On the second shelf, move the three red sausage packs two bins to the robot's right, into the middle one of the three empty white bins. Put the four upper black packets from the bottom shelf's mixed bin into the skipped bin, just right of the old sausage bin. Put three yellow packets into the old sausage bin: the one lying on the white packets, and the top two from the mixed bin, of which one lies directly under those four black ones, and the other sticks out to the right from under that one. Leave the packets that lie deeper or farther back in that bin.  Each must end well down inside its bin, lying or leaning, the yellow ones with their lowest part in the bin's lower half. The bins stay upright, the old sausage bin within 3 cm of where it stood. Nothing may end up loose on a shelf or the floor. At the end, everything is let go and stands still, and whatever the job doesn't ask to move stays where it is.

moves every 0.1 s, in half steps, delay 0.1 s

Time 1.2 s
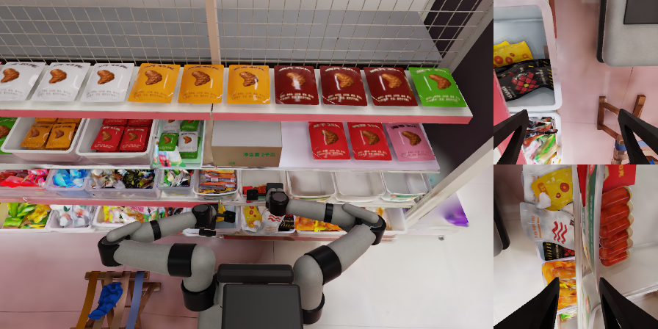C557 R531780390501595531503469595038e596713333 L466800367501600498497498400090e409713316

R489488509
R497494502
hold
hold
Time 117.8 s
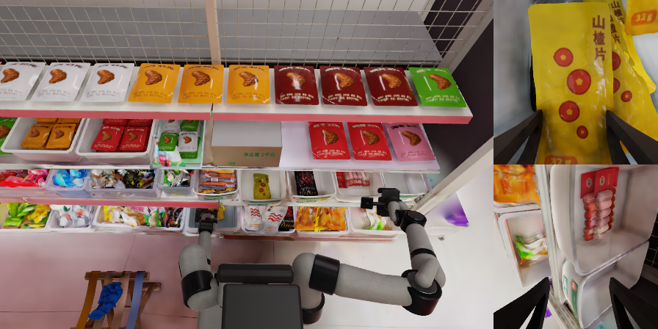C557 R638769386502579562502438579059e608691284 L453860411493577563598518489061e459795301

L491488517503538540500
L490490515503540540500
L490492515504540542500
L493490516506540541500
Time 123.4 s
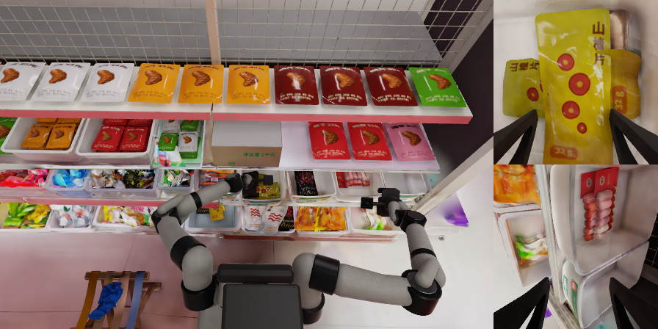C557 R638769386502579562502438579059e608691284 L517802413539590516501517402072e437734347

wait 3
L501490509513498506500
L501480521526496512500
L497466518535496519495
L494456513537498519495
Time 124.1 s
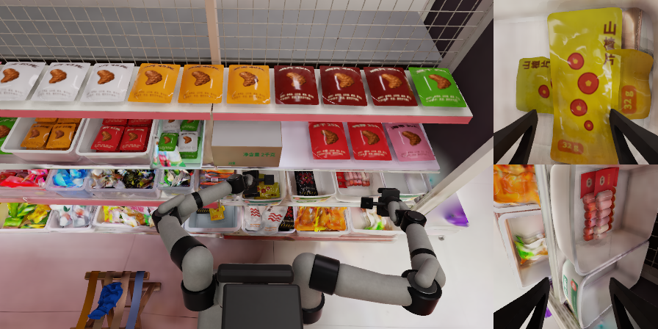C557 R638769386502579562502438579059e608691284 L517800415534590526502527404070e437733348

L484446496537498519490
L474442483535498519491
L464448471529500517490
L460450465525500515494
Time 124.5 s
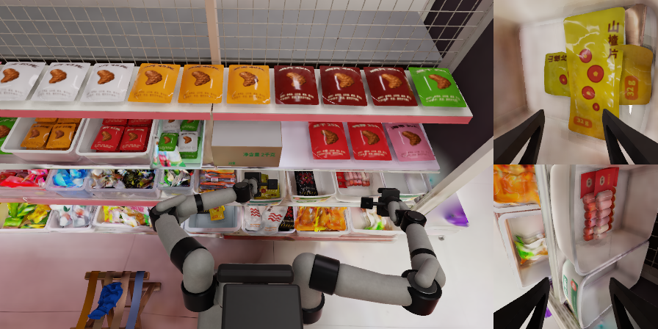C557 R638769386502579562502438579059e608691284 L515790412524585547498549413056e435727346

L452446454519500512490
L445440447516498511493
L440454447513496511500
L443476448508498509500
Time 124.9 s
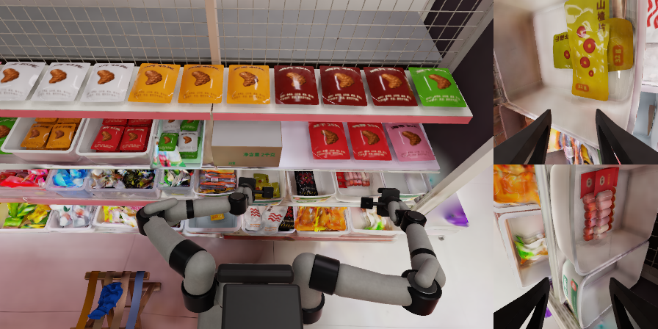C557 R638769386502579562502438579059e608691284 L507779402518580557493559420044e428720341

L440502443505498509500
L434518441505496509500
L433538447506494506500
L434552456506494506500e472492458
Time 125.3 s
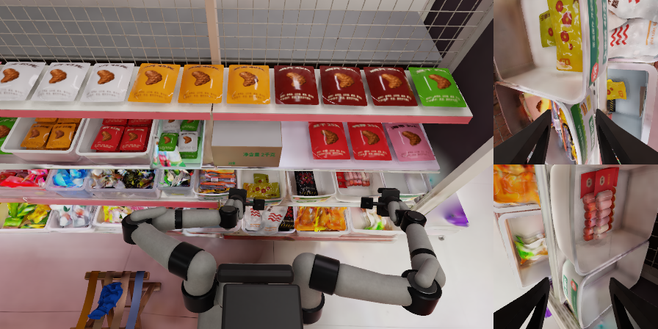C557 R638769386502579562502438579059e608691284 L497779390514579560491562422044e420716333

L429576463503492505500e477502465
L428584478505492504500
L421596496508490502500
L416618492505490501500
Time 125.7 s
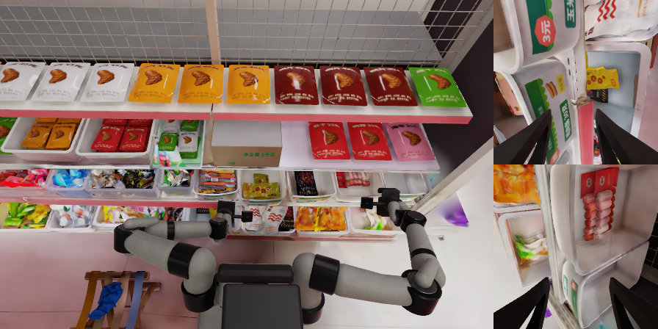C557 R638769386502579562502438579059e608691284 L484794385509576564493564424044e415718326

L417614498508490502500
L424610497507492503500
L434596500507494503500
L441580507508496502500e489560474
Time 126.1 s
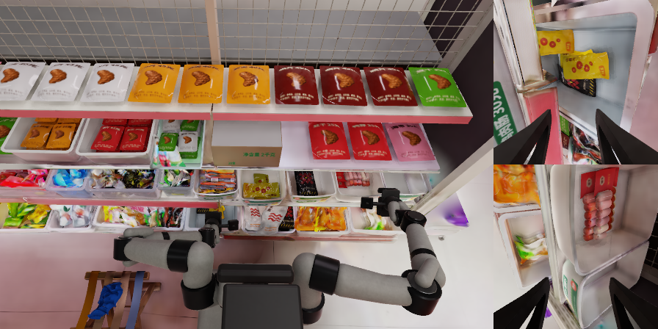C557 R638769386502579562502438579059e608691284 L468817385504574567498568426044e413729322

L457562507507498500500e488556472
L458564493502498503500
L476540487
L490508499
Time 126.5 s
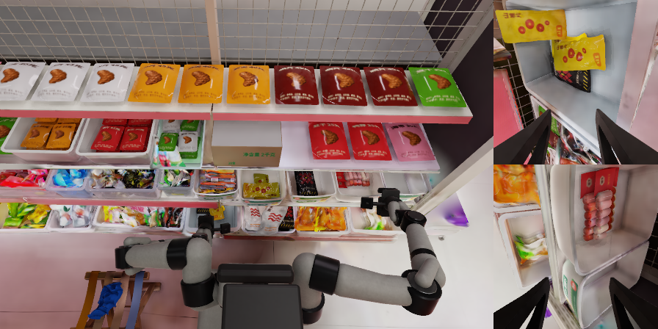C557 R638769386502579562502438579059e608691284 L459830386502572570499570428044e411737318

L506490506
L504492507
L503492505
L504492507
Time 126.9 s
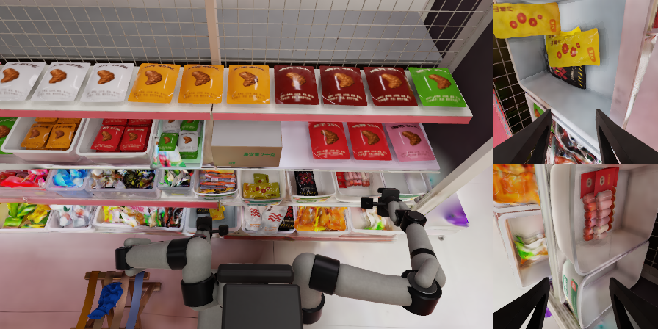C557 R638769386502579562502438579059e608691284 L458831386501572570499570428044e411738318

L502494503
hold
hold
hold
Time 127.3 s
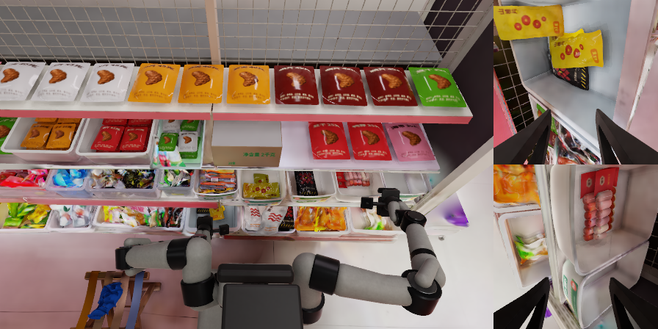C557 R638769386502579562502438579059e608691284 L458830386502571570498570429044e411738318

hold
L494516513
L489530528
L480550545504500502500
L481566546503500501500e516566500
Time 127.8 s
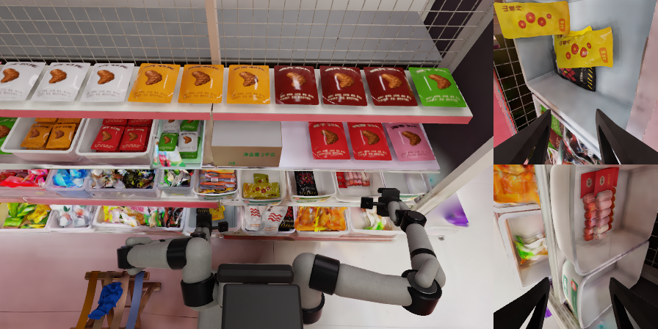C557 R638769386502579562502438579059e608691284 L456832392501569573498573431044e412741319

L486570546500498500500e519572496
L489568539497496499500
L496560533496496498506
L498544536496496498506
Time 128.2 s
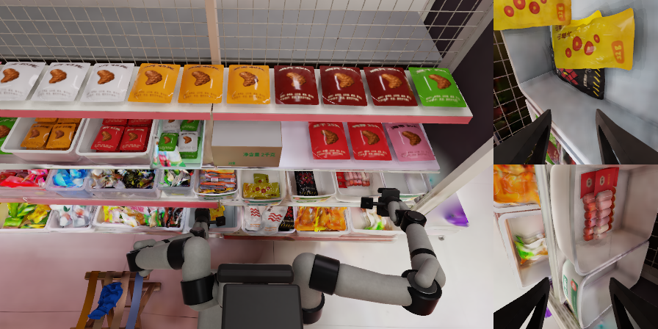C557 R638769386502579562502438579059e608691284 L452843403499567575498575433045e417752320

L500532539497492495506
L498528543499488494500e526548501
L495526538504480491507e530558491
L493536523506472487506
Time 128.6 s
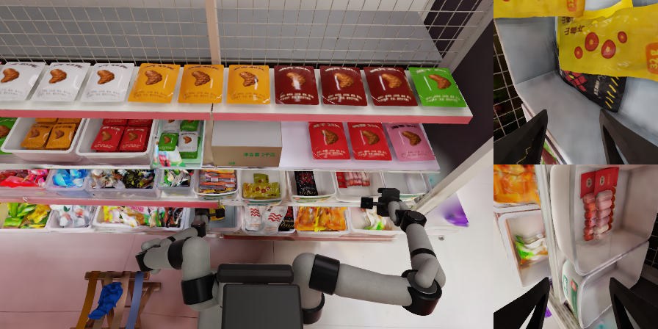C557 R638769386502579562502438579059e608691284 L450847415495565576506576435053e422760322

L491536505506464480510
L489522504510456473508
L487512498509456472511
L496512489507456470507e534562456
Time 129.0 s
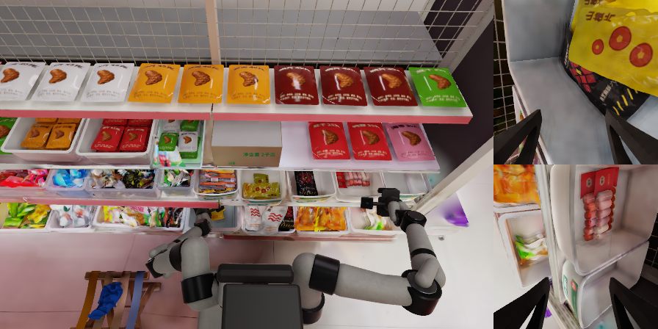C557 R638769386502579562502438579059e608691284 L446850419484560578532578447065e428771319

L501516478504458467510e538566447
L515526470499462463507
L523532468494464459505
L517522478497464460500e552548462
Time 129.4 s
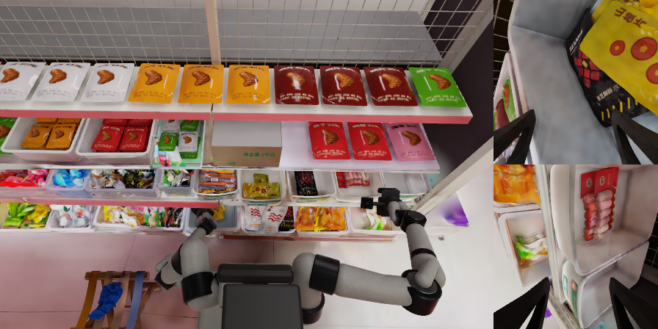C557 R638769386502579562502438579059e608691284 L445852416475562574563569463076e435781312

L520520483498466457500e558548460
L529524482496470455500
L536532478494474455500
L532528483496476455500
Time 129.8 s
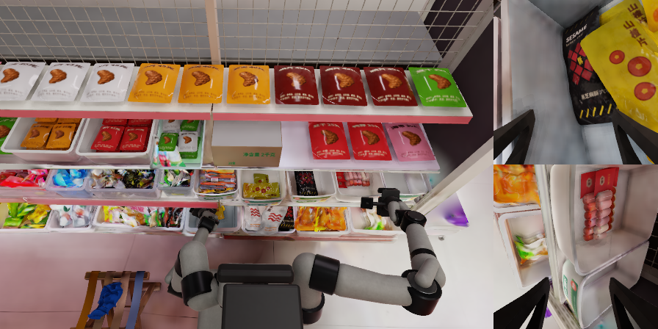C557 R638769386502579562502438579059e608691284 L447854414477569569586548481077e445789306

L537520492500478453500e572532476
L544518492501478455500e582530477
L560520492502474457500
L567520495502474457500
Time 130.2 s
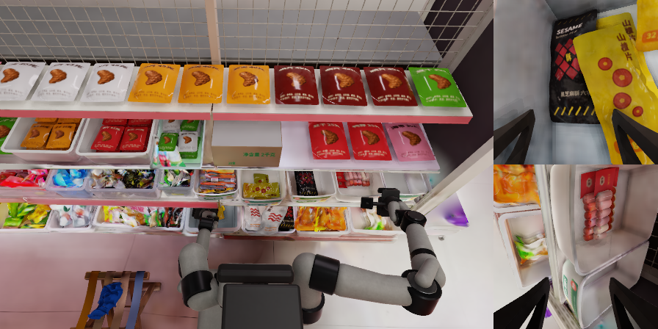C557 R638769386502579562502438579059e608691284 L452856414486573566598521497077e457794303

L560512503501474467500
L554510507499476475500e583502513
L540508504499488482500e559500509
L521506499499498491500
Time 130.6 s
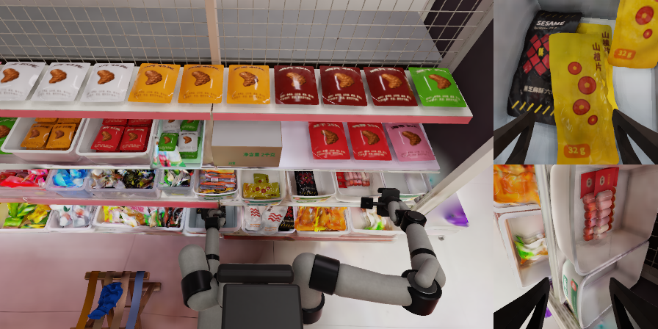C557 R638769386502579562502438579059e608691284 L463857415490575566599500514077e470795304

L505508492
L502508492
L503508493
L503508493
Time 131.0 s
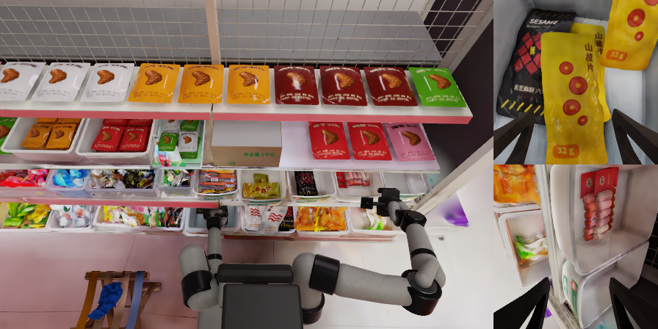C557 R638769386502579562502438579059e608691284 L464858415492575566599498515077e472795305

L501504495
L501504497
hold
hold
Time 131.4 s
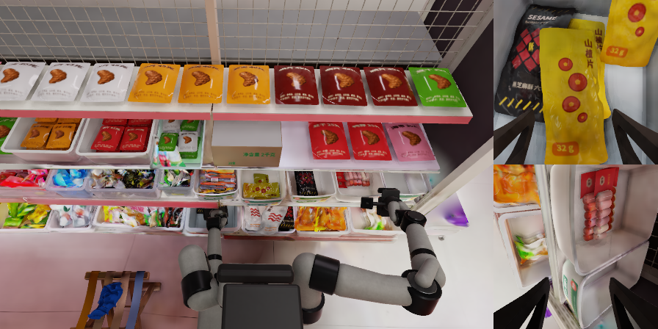C557 R638769386502579562502438579059e608691284 L464858414492575565599498514077e472795304

hold
L498510501499502503500
L498520501496504505500
L500528500494506506500
L501522506496508505500e510496513
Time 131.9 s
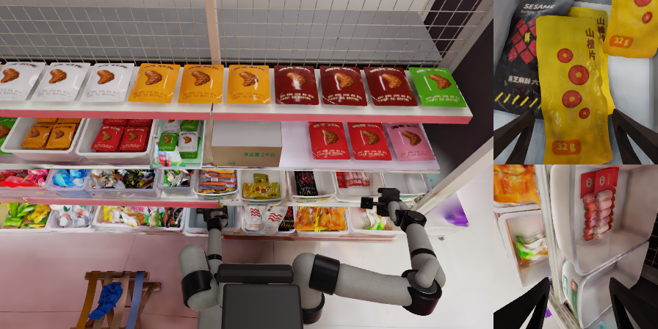C557 R638769386502579562502438579059e608691284 L464862413492577563599500513077e472795305

L501518509498506504500e515496517
L502518508496502500500
L507506515498500497500
L502496522500498496500
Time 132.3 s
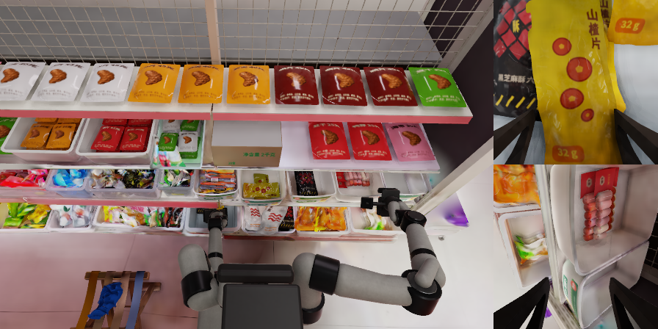C557 R638769386502579562502438579059e608691284 L463867413492579560600503509077e473794308

L502496515
L505496509e517496509
L505498504499498498495e518498503
L507500503499498498495
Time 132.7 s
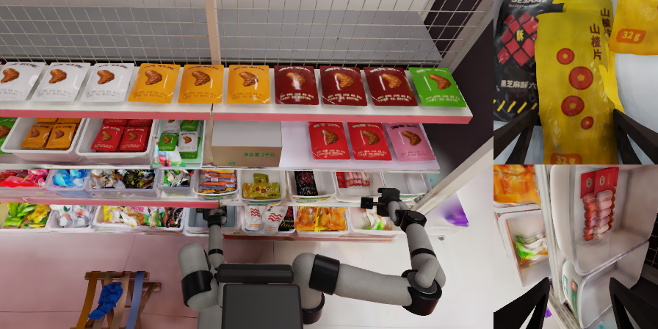C557 R638769386502579562502438579059e608691284 L463866416492579560599502510076e474793311

L504500500500500500490
L502500499500500500490
L503498501502500499490
L503500501502500499490
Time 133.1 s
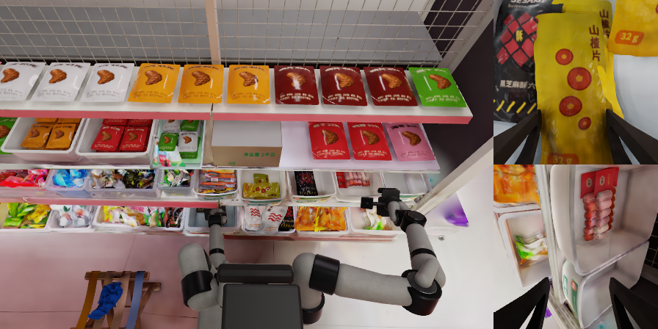C557 R638769386502579562502438579059e608691284 L463866417492579560599502510062e475793311

L502502499500500500490
L502500499500500500490
L500500500500500500495
L502500499500500500495
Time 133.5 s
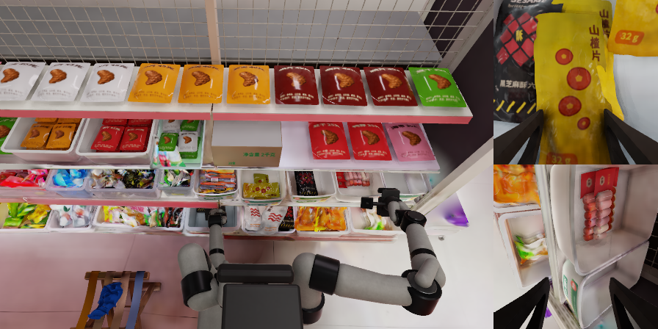C557 R638769386502579562502438579059e608691284 L463866416492579560599502510059e475793311

L494492494500500500495
L487482489500500500505
L483476487
L484474489
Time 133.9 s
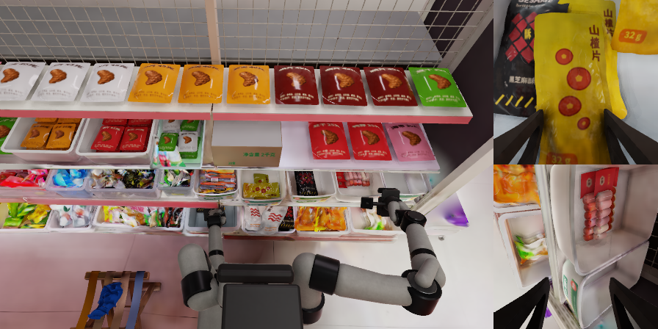C557 R638769386502579562502438579059e608691284 L461864415491579560599503511059e475794309

L493486492
L502496499
L505498501
L505498504
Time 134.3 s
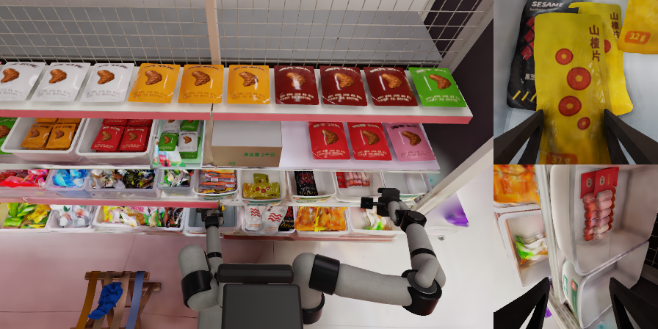C557 R638769386502579562502438579059e608691284 L459862413491579560599503511059e473795307

L504498502
L504498502
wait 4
L491498501503512510500
L482496501507526519500
L467492503507534531500
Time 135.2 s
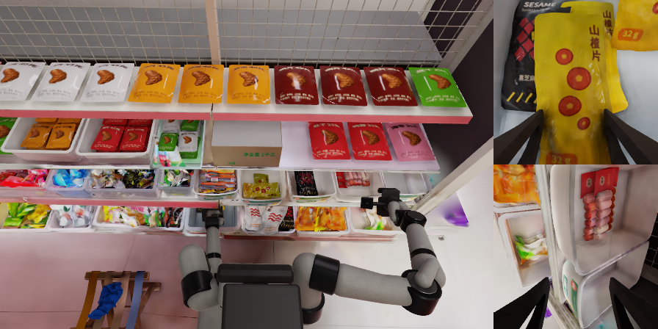C557 R638769386502579562502438579059e608691284 L460862414494578562600504504059e471795306

L460492503506538536500
L467490508506540536500
L469484514508542537500
L474484515507542538500
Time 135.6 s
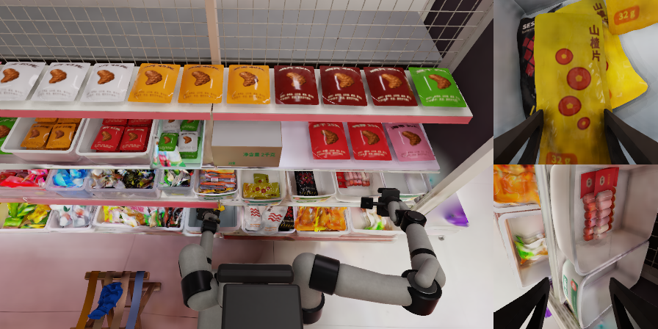C557 R638769386502579562502438579059e608691284 L456861414494575566594527478059e458794302

L479488512505540539500
L485488514507540538500
L489486513507540538500
L489486513507540538500
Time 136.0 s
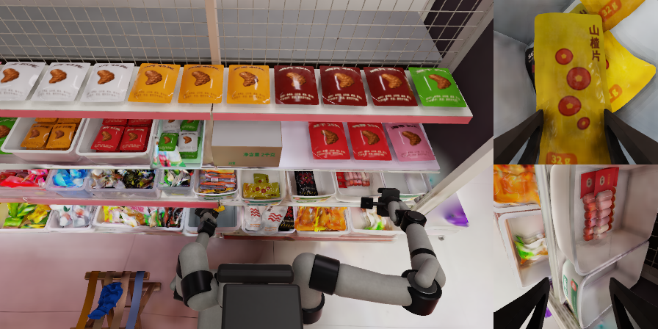C557 R638769386502579562502438579059e608691284 L454859416496571571574550455059e447791303

L495484515507540538500
L493480511505540539500
L492478510507538538500
L488472503508538540500
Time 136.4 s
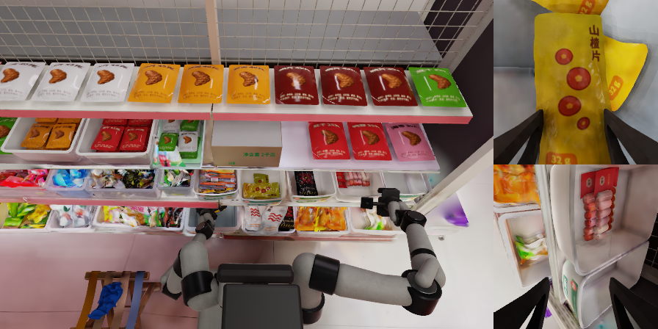C557 R638769386502579562502438579059e608691284 L454857417498568574544567440059e438786305

L487470494506538541500
L489468478503534533500
L491462473504528526500e443456490
L491466466504518519500e451462485
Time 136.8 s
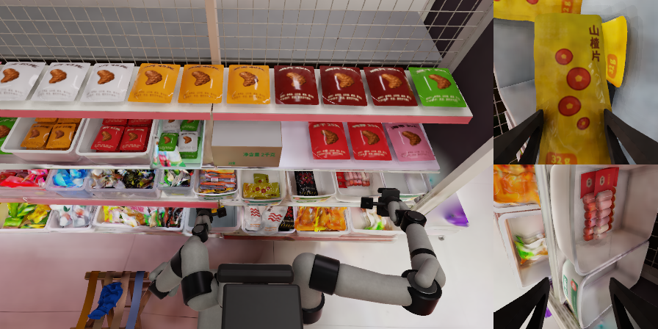C557 R638769386502579562502438579059e608691284 L453852414501566575511575434059e428779305

L489472462507510515500
L490468468508506509500
L497474464506504506500
L501472462507504503500
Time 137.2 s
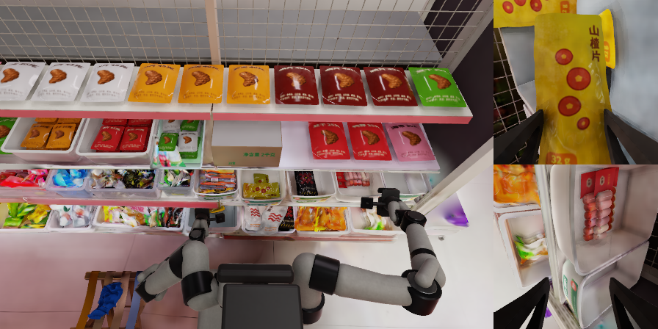C557 R638769386502579562502438579059e608691284 L452845407501564577501577436059e420773301

L501470460505504501500
L508464451503506501500
L514456445502508499500
L530446438498514497500
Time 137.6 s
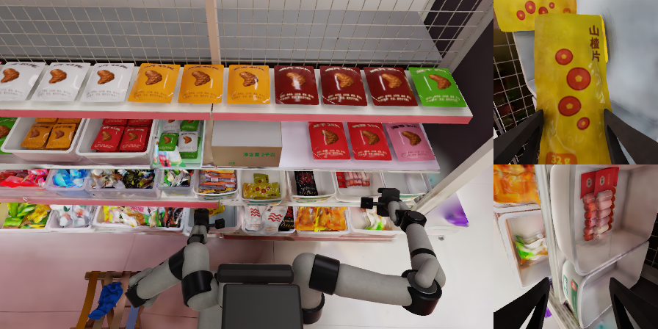C557 R638769386502579562502438579059e608691284 L453838398503562579498579438059e414766296

L540444431493518497500
L557432435490522492500
L567424441490524487500e464400529
L575412455492524486500e477392547
